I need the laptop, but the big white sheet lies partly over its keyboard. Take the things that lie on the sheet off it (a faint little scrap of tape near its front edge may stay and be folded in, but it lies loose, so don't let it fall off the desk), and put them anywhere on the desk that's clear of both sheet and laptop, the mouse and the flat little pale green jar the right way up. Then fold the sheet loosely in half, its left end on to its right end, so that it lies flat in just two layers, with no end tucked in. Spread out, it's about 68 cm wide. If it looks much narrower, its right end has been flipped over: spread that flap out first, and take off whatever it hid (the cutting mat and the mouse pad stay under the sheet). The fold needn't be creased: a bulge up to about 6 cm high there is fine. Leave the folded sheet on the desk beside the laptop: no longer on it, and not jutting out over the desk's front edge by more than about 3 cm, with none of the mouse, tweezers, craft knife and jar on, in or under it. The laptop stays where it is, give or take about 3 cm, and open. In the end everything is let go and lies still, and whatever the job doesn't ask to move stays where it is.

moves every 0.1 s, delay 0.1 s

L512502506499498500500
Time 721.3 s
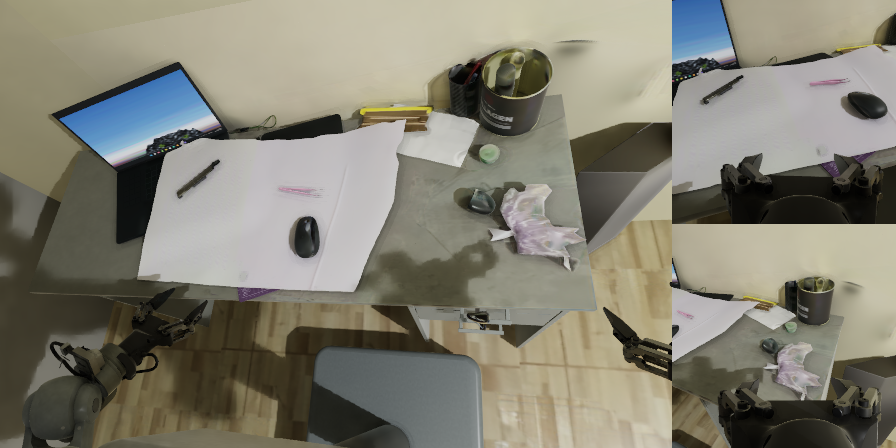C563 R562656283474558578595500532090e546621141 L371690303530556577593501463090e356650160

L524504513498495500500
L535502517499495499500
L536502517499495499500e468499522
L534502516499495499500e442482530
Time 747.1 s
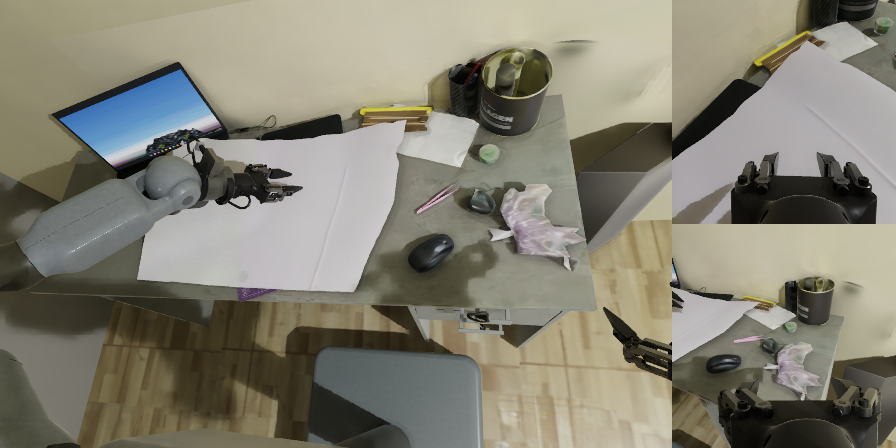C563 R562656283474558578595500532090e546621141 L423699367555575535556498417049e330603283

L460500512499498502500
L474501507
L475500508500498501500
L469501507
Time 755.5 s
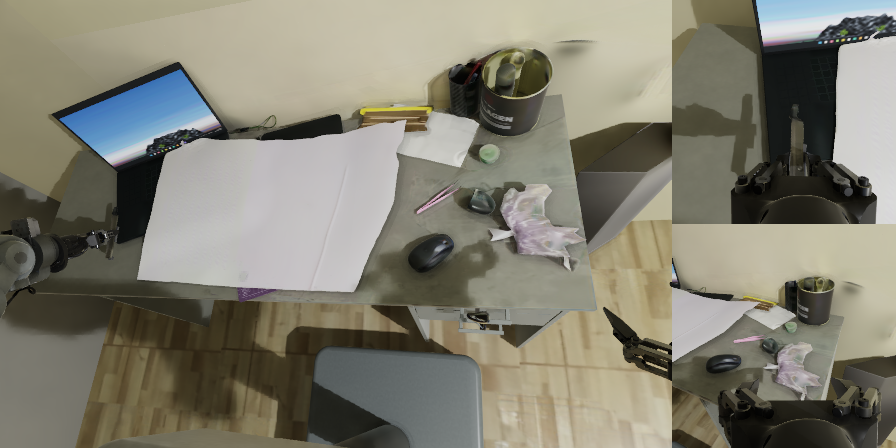C563 R562656283474558578595500532090e546621141 L301697346493583555599499514021e306605224

L476501480501487500490
L474502480501486500490e500493486
L478503481500489500490e500491490
L482512485499492501490
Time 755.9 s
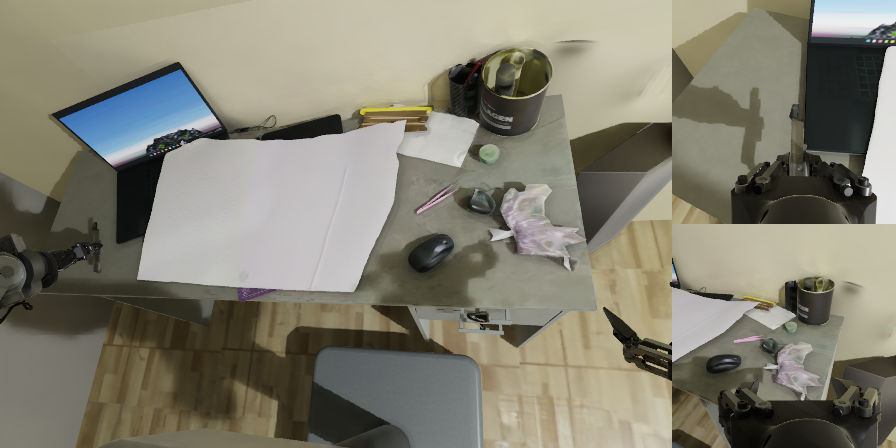C563 R562656283474558578595500532090e546621141 L291698338483583553595499532021e306604218

L486518488500493500490
L487520488499495500490
L489516490499496500490
L494514494
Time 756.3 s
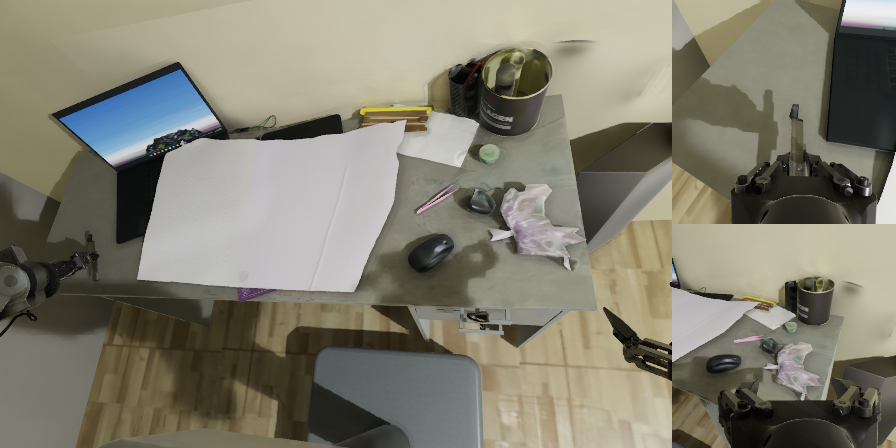C563 R562656283474558578595500532090e546621141 L287704335479583552592498539021e306603218

L497513497
L499512498
L499510498
L499508498
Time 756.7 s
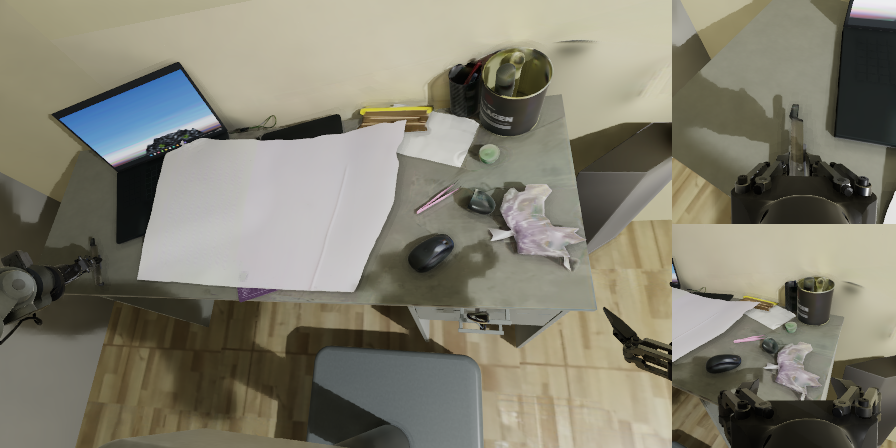C563 R562656283474558578595500532090e546621141 L286708334479583552592499540021e306603219

L499507498
L499507498
L500508498
L499507498e500496505
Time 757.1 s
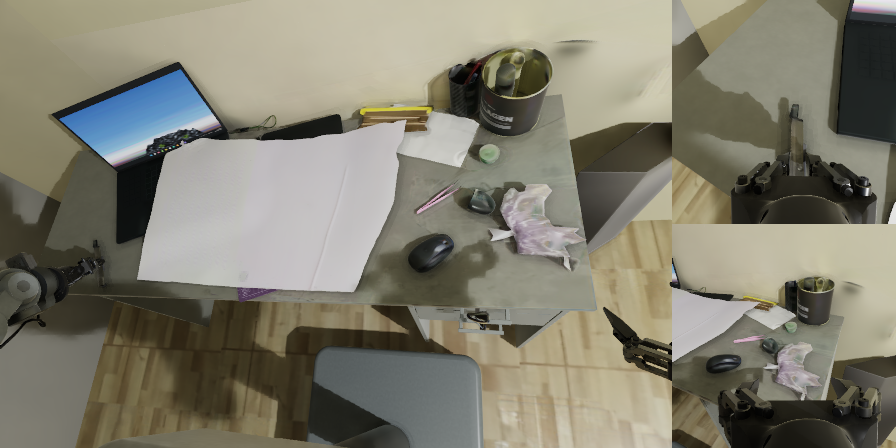C563 R562656283474558578595500532090e546621141 L286711334479583552592499540021e306603221

L500504498500500500522
L499501499500500501522
L500500500500500500518
L500501499499500500505
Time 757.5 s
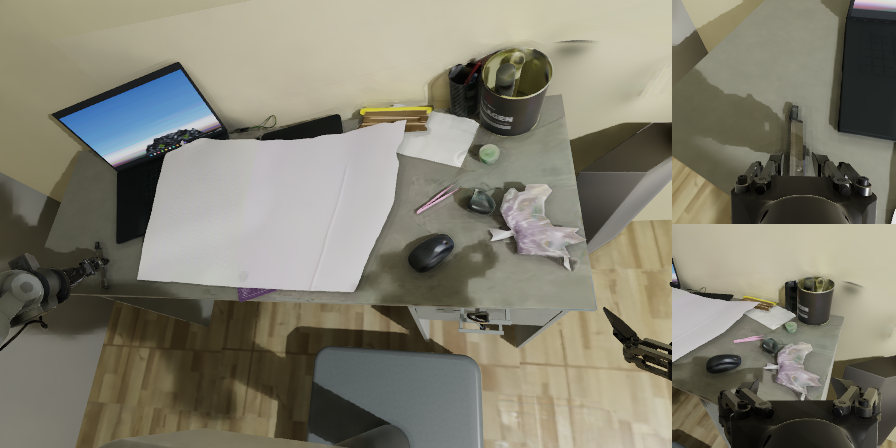C563 R562656283474558578595500532090e546621141 L286711334479583552592499540041e306602222

hold
hold
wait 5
L500484500
L501467499
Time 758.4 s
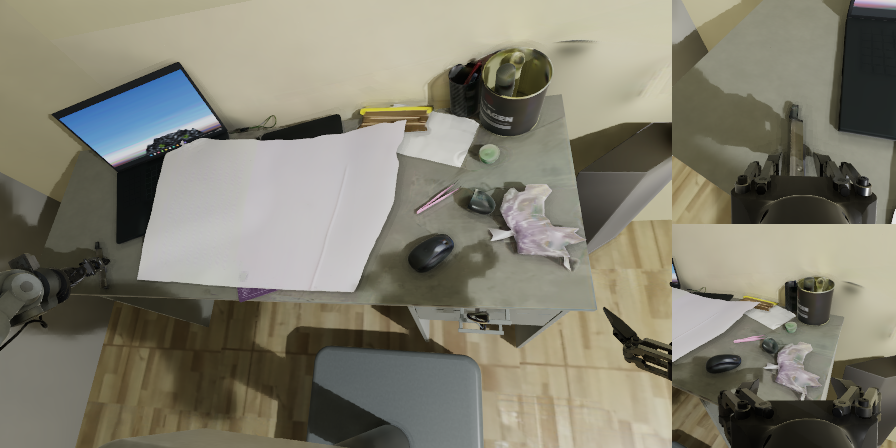C563 R562656283474558578595500532090e546621141 L286710333479584550592500540041e306602220

L510463499503496496477
L522470495504492492477
L531483491503490489485
L535491490504489487500e502490486
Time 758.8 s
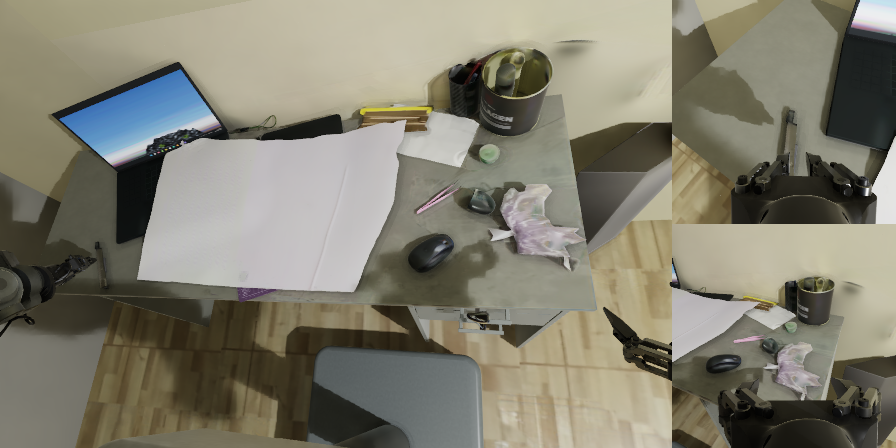C563 R562656283474558578595500532090e546621141 L293699331481584551586489550020e307601213

L523496494503494492500e501489493
L521498490501494493500
L529497488502490489500
L522498491502494492500
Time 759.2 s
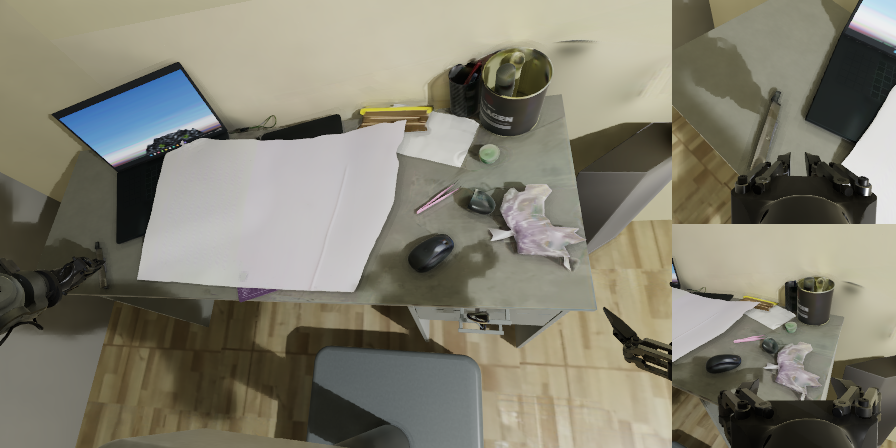C563 R562656283474558578595500532090e546621141 L304697327487584552576474560020e308598208

L522498492502493492500
L529497489503489488500
L523498491502494492500
L522499491502493492500e502492493
